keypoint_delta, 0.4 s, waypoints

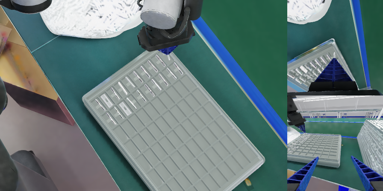R 54 944 -2, 64 30 71, 74 2 -68, 103. L 57 996 421, 5 100 5, 97 -6 22, 2. Camera 1105, 0 96 30, 100 0 0

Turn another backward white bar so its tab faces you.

L501502500494500506510500494
